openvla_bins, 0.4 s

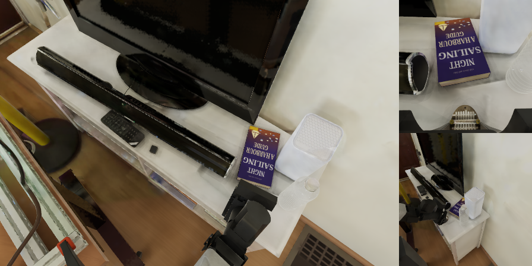R 123 211 726, 34 -33 88, 88 43 -19, 41. Camera 777, 2 -46 -89

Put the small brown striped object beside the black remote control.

90 107 120 127 121 114 118
